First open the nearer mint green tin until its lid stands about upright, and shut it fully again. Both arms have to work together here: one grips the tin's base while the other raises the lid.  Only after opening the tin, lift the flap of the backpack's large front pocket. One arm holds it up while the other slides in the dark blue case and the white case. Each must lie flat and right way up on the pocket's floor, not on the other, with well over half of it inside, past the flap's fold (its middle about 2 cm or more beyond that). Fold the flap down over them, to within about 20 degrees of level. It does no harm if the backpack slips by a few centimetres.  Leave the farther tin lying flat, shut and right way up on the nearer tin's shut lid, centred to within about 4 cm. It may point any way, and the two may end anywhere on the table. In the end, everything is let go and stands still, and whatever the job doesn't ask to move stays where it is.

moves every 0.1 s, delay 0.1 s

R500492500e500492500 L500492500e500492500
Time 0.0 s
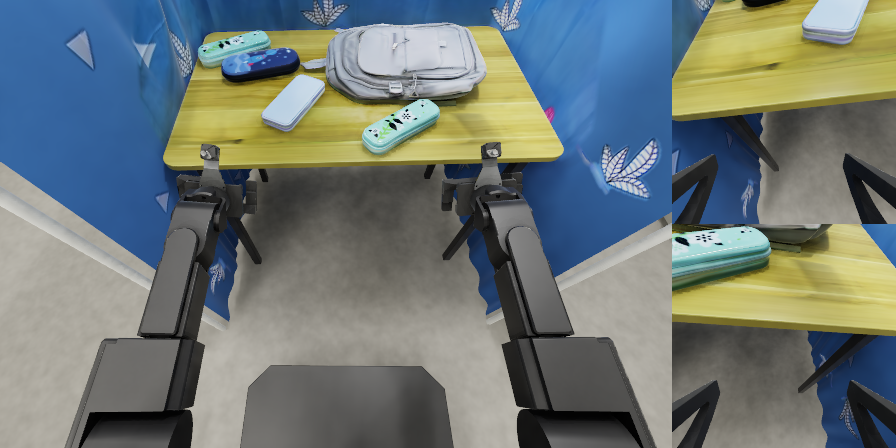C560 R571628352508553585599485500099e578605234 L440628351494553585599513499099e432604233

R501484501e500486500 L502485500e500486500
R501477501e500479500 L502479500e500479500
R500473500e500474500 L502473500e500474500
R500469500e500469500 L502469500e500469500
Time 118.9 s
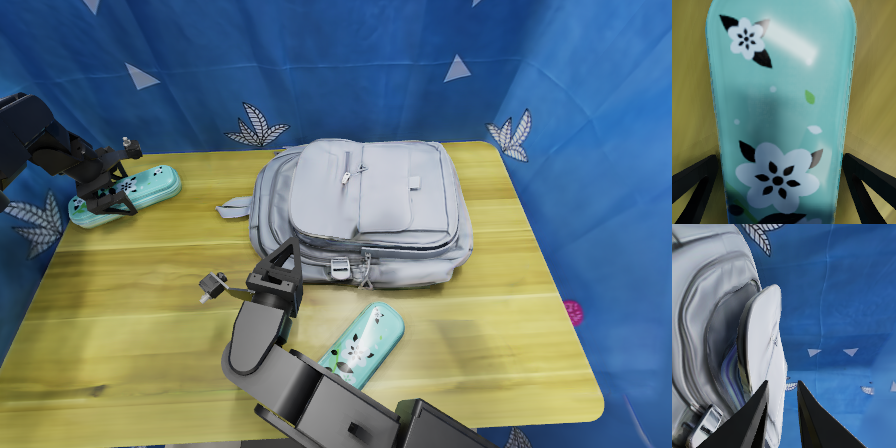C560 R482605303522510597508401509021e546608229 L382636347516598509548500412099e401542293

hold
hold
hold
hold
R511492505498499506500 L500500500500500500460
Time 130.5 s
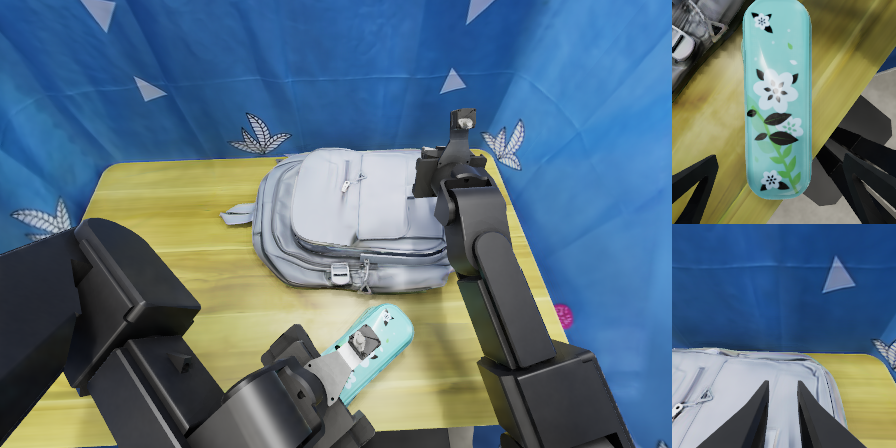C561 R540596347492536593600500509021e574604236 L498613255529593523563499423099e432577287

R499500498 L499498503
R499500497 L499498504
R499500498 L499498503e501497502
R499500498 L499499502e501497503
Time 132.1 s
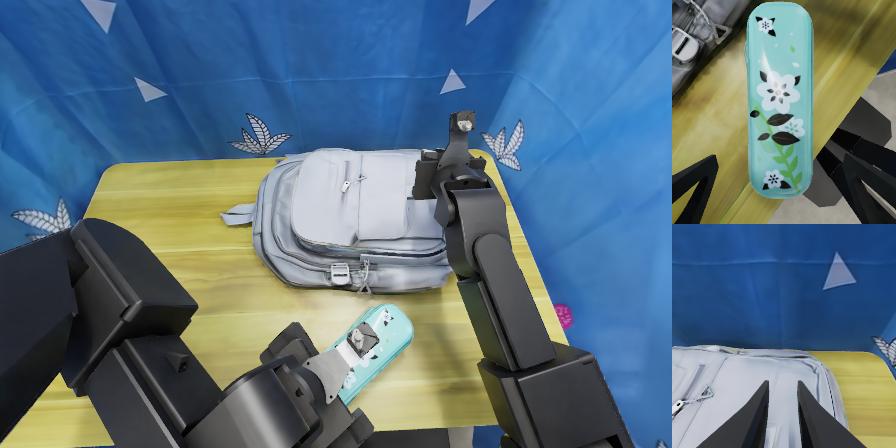C561 R540598347492537593600500509021e574605235 L498613256529593524564500423099e431577287

hold
hold
hold
hold
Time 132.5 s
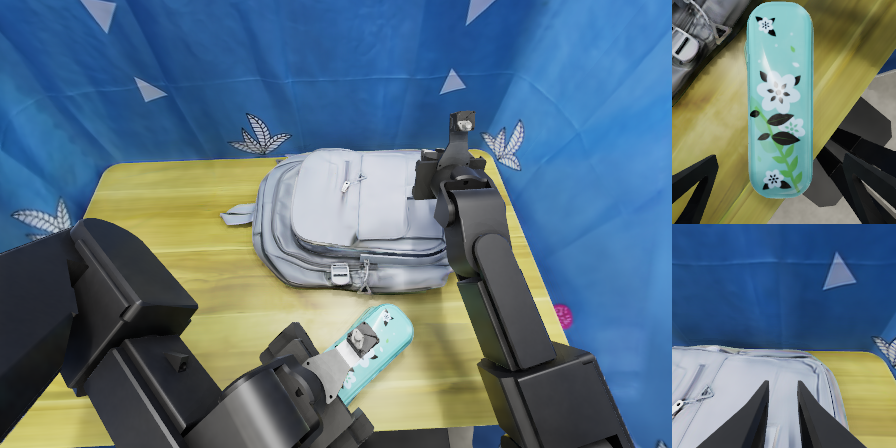C561 R540598347492537593600500509021e574605235 L498613256529593524564500423099e431577287

done
